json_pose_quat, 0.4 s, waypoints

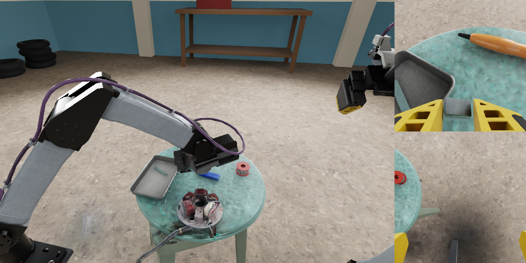R 280 -378 320, 48 0 -88, 1 -100 1, 93. L 359 33 65, 72 40 -57, 46 -89 -4, 22. Camera -172 -115 513, 83 18 -53, 21 -98 0
{"right": {"position": [0.280, -0.378, 0.320], "rotation": [0.004, 0.969, 0.004, 0.245], "gripper": 0.093}, "left": {"position": [0.359, 0.033, 0.065], "rotation": [0.127, -0.862, -0.198, -0.449], "gripper": 0.022}}

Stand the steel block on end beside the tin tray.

{"left": {"position": [0.378, 0.023, 0.049], "rotation": [0.112, -0.832, -0.232, -0.491], "gripper": 0.010}}
